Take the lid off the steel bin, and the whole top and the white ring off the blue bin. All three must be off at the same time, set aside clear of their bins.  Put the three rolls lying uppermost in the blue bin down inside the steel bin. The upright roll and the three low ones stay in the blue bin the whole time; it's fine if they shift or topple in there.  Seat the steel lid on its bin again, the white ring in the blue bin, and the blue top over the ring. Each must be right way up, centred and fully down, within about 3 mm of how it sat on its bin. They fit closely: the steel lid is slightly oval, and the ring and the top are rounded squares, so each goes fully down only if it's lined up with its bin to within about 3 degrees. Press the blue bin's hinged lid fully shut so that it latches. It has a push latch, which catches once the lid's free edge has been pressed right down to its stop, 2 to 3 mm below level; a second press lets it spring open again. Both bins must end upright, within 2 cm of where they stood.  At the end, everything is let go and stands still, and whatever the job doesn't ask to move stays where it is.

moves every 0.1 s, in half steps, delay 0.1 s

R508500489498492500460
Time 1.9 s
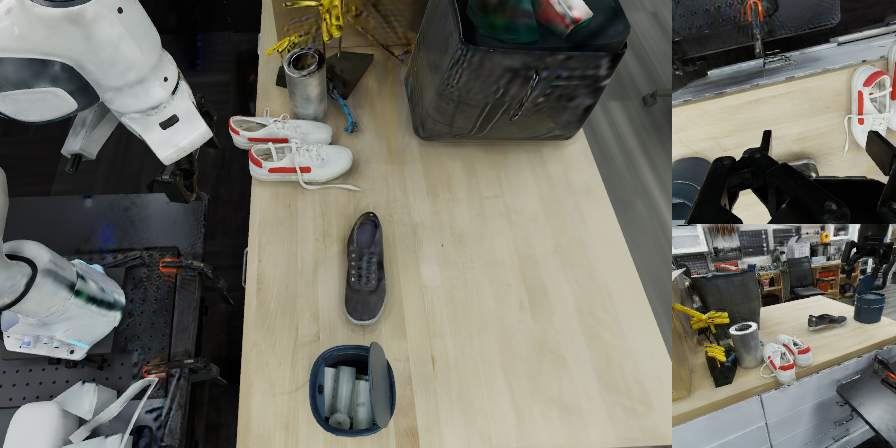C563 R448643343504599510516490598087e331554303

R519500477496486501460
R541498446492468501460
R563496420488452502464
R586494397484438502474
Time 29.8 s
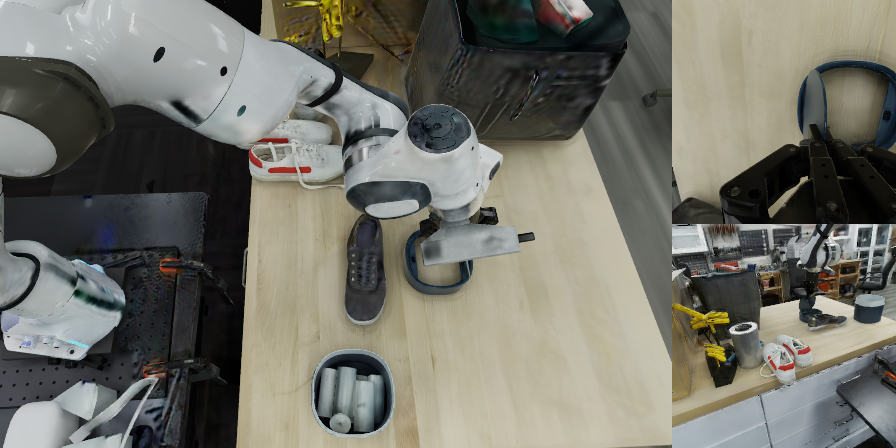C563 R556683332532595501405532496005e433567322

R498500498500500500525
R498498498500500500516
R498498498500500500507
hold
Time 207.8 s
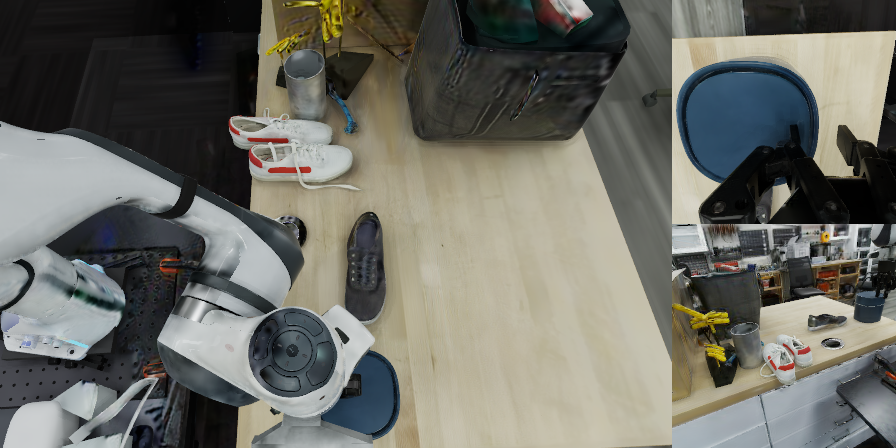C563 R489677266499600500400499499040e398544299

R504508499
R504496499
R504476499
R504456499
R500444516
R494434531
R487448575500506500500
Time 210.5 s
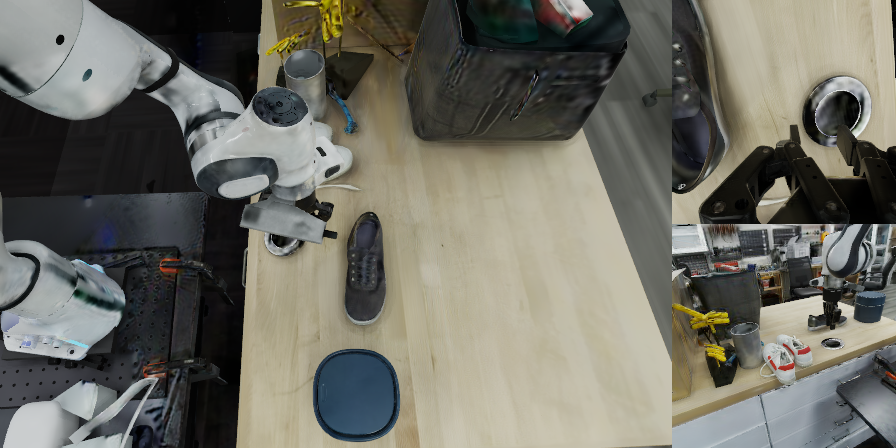C563 R479695346499600499403499523040e404547317

R503502504
hold
hold
hold
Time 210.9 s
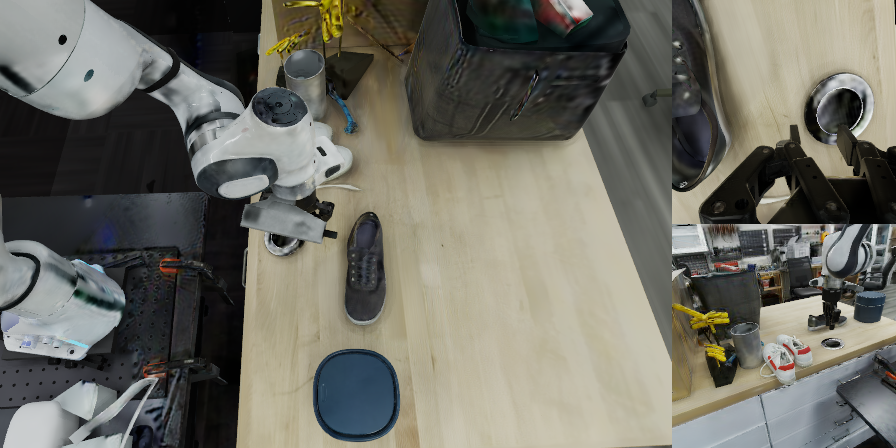C563 R480695347500600500403500524040e404547317

hold
hold
R498518502500494500500
R496534503500490500500
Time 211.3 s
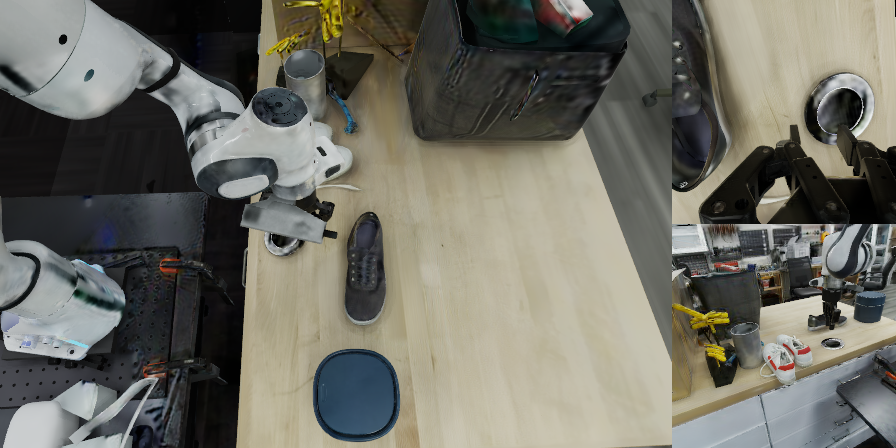C563 R480695347500600500403500524040e405547317

R494562503500488500500
R494580501500488500500
R494574499500490500500
R496562499500492502500
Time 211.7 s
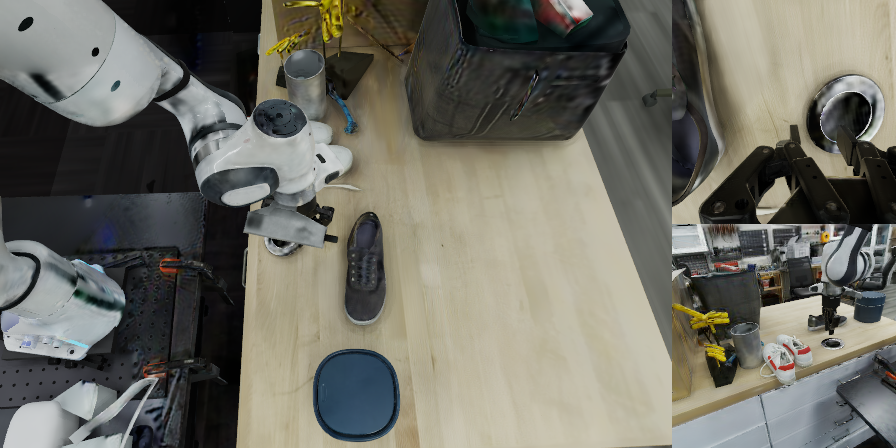C563 R480703347500600500402500522040e409549319

R498542500500492502500
R503528504500492500500
R503514504502494500500
R503506504502494500500
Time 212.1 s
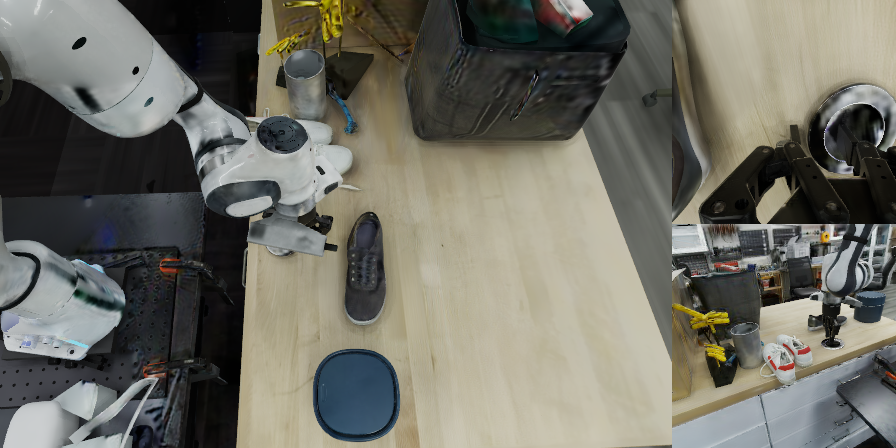C563 R479710347500600500402500521040e415553321

R500502502502494500500
hold
hold
hold
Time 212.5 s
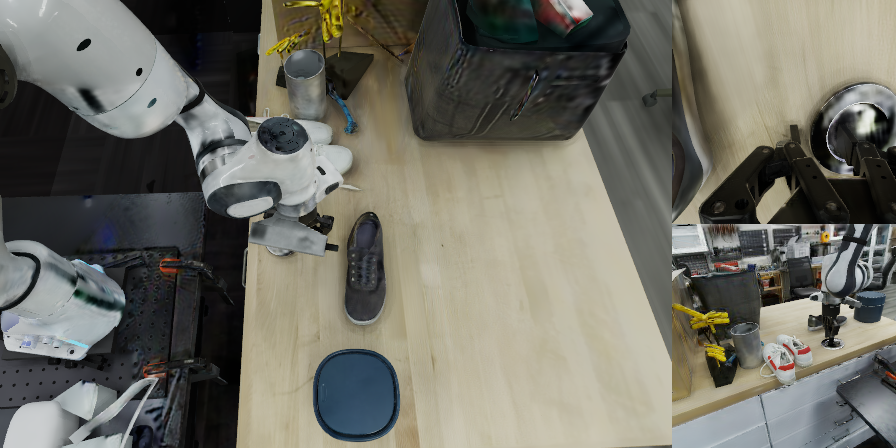C563 R479710347500600500402500520040e416553322

hold
hold
hold
hold
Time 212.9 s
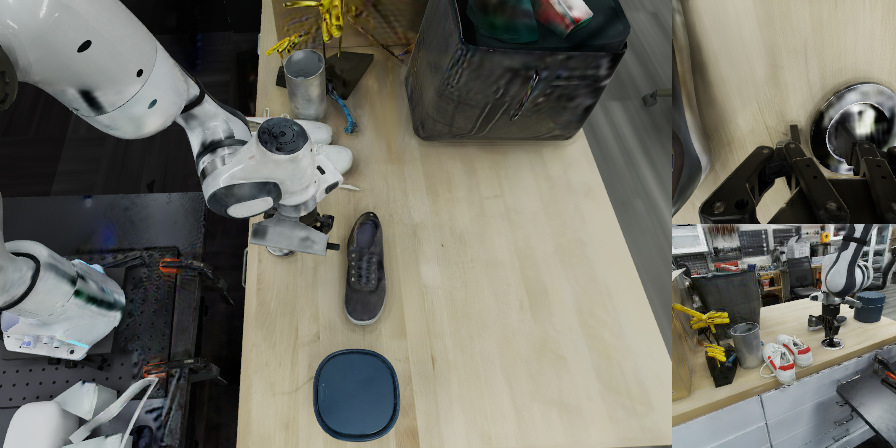C563 R479710347500600500402500518040e416553321

hold
hold
hold
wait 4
R498502498498500500460
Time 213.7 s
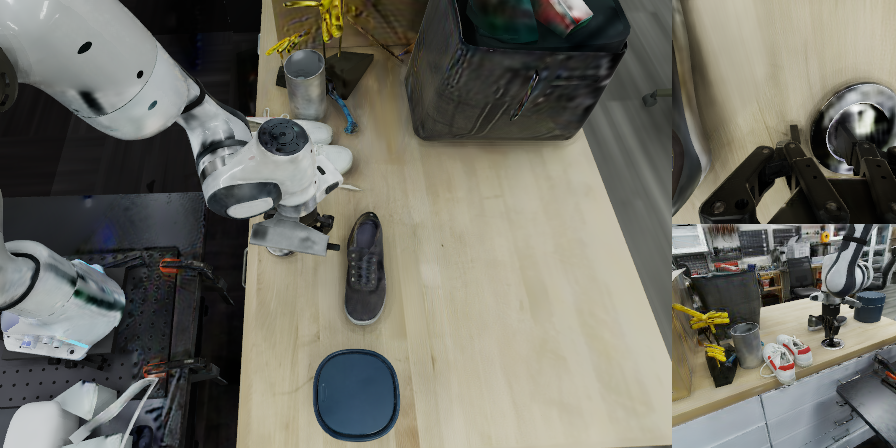C563 R479710347500600501402500518040e416553321

R498502498498500500460
R496502499498500500463
R496502499498500500472
R498502498498500500481
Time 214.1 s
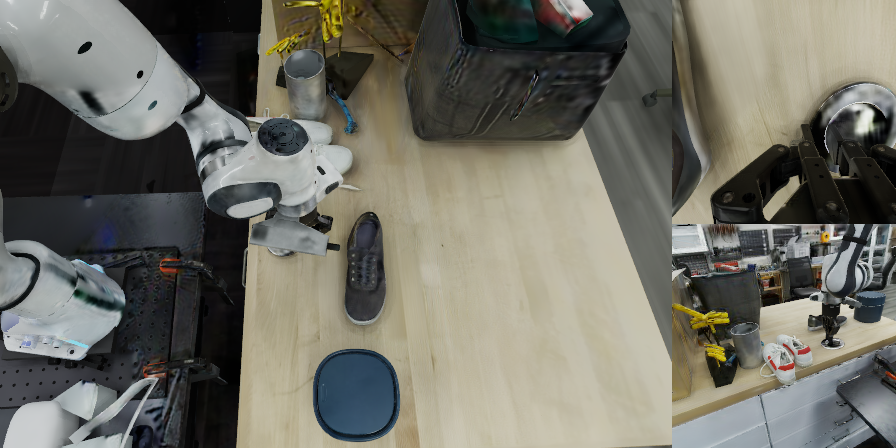C563 R479710347500600501402500518019e416553321

R498502498498500500482
R498502498498500500482
R498502498498500500482
hold
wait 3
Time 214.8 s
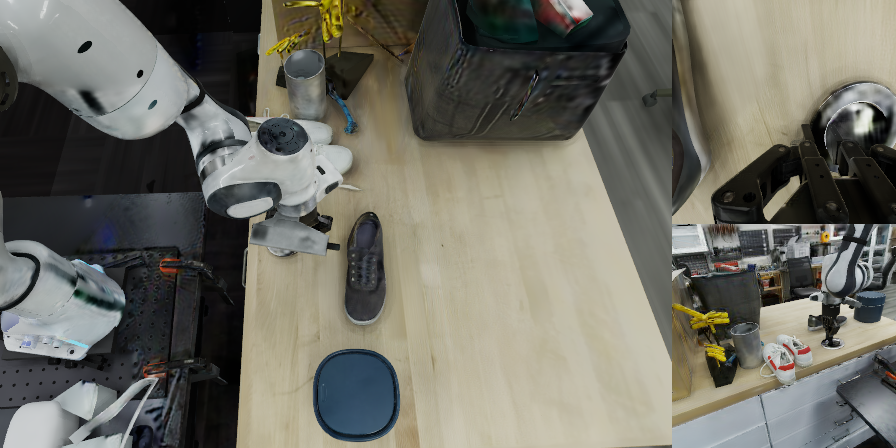C563 R479710347500600500402500518018e416553321

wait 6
R498490500
R500476500
R500454500
R500430502
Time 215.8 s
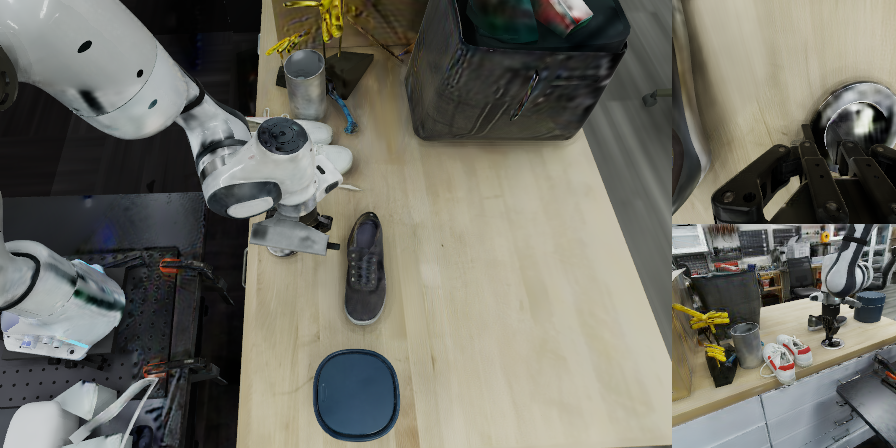C563 R479710347500600500402500517018e415553321

R504386516499500494490
R506346529498498486490
R507316546497494478490
R500300553496494474490
